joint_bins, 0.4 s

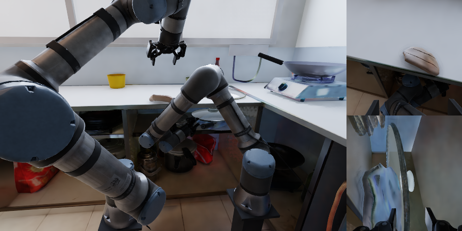R joints -29 -126 -104 -161 24 118, 504 -143 488, 63 -75 21, -13 16 98, 42. L joints -136 -58 -89 -101 124 -54, 203 90 882, 62 16 -76, 25 -97 0, 88. Camera -554 122 935, 93 -9 -35, -10 -100 0

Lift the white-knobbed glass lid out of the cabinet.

120 125 131 115 121 142 123 128 128 128 128 128 128 255
